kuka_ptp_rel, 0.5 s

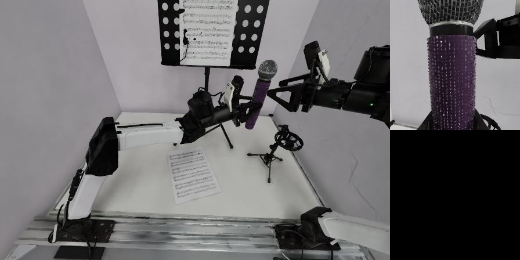R joints 24 56 86 -41 -23 -4, 233 -226 472, 67 72 -19, -73 68 1, 79. L joints -61 125 110 32 16 -5, 276 -193 399, 21 -94 27, -98 -22 0, 37. Camera -178 1 665, 76 1 -65, 3 -100 1

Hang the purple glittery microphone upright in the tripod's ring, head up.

R: PTP_REL {A1 3.40, A2 3.97, A3 -1.09, A4 5.26, A5 3.69, A6 0.47}
R: GRIP(75.7)
L: PTP_REL {A1 -0.02, A2 -0.31, A3 -0.23, A4 -0.09, A5 -0.23, A6 0.19}
L: GRIP(0.0)
